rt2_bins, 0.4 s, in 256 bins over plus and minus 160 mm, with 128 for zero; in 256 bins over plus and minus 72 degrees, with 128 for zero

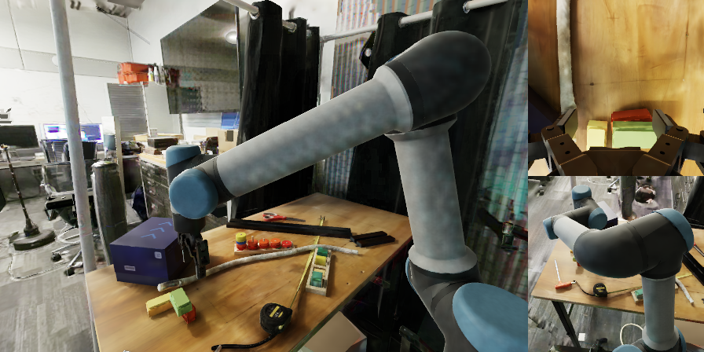R 529 255 100, -1 0 -100, -100 6 1, 78. Camera 16 471 461, 73 -64 -24, -66 -75 -1

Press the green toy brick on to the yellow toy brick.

0 112 159 127 128 128 126 22
